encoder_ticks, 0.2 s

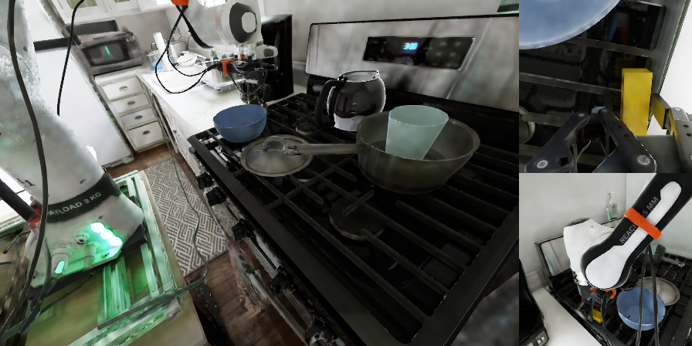R joints 4 25 17 -118 -13 140 19, 546 203 51, -3 -1 -100, -19 98 -1, 48. Camera 157 -472 356, 36 70 -62, 83 -55 -13
2090,2335,2241,707,1905,3643,2263,48

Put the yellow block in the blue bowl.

2090,2337,2241,703,1902,3665,2266,44
